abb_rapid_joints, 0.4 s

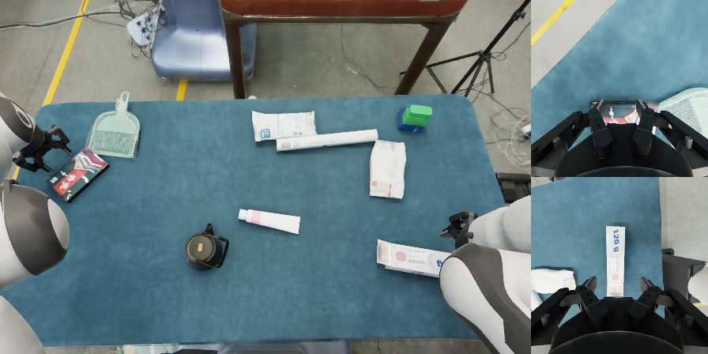R joints 8 -25 -31 -159 -19 136 46, 343 -381 181, 1 -1 -100, -99 14 -1, 80. L joints 13 47 22 -89 -21 130 -57, 598 603 44, -2 -2 -100, 82 -58 0, 56. Camera 226 -13 864, 38 2 -92, 4 -100 -1
T_ROB_R: MoveAbsJ [8.0,-25.2,-31.1,-159.2,-19.0,136.0,46.1], vmax, fine, tool0;
T_ROB_R: g_MoveTo 79.8;
T_ROB_L: MoveAbsJ [12.6,47.0,22.2,-89.0,-21.5,130.4,-56.9], vmax, fine, tool0;
T_ROB_L: g_MoveTo 56.1;

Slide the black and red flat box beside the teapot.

T_ROB_L: MoveAbsJ [13.5,51.0,21.3,-85.3,-22.1,132.0,-56.1], vmax, fine, tool0;
T_ROB_L: g_MoveTo 56.5;
